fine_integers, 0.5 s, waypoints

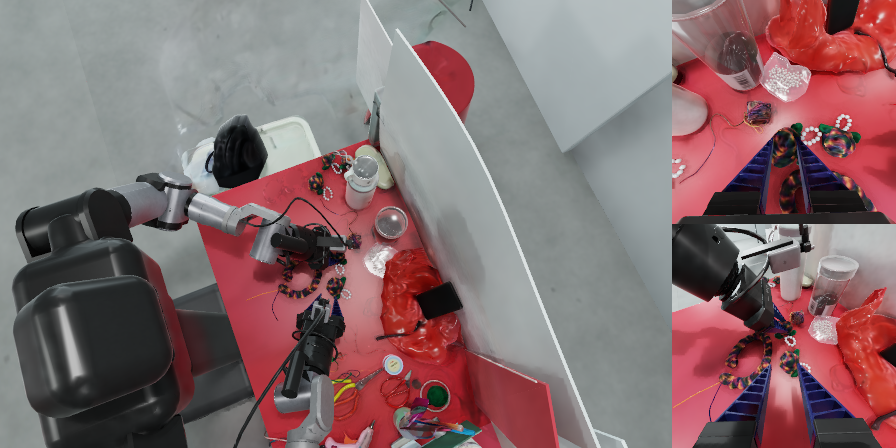R 369 -46 116, 43 69 -57, 85 -53 0, 39. L 442 65 48, 56 -26 -79, -42 -91 1, 35. Camera 366 -113 1284, 8 21 -97, 93 -36 0
36928,-4609,11644,-21412,-11905,-11162,3873,44164,6494,4751,27769,-6003,9527,3454

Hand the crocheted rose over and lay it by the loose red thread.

37370,-3371,11468,-21463,-11907,-11148,3946,42913,6765,9569,25941,-9682,8958,2897
